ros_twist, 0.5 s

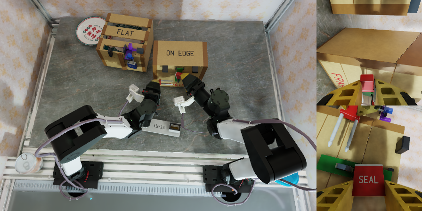R 360 -115 149, 78 62 -9, -7 23 97, 37. L 354 -4 99, 95 -23 -22, 22 0 97, 15. Camera 10 -29 844, 32 2 -95, 3 -100 -1

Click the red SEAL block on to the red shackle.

right_twist: {linear: {x: -0.001, y: 0.000, z: -0.001}, angular: {x: 0.00, y: 0.00, z: 0.00}}
right_gripper: {position: 0.000}
left_twist: {linear: {x: -0.001, y: 0.000, z: 0.002}, angular: {x: 0.00, y: 0.00, z: 0.00}}
left_gripper: {position: 0.000}
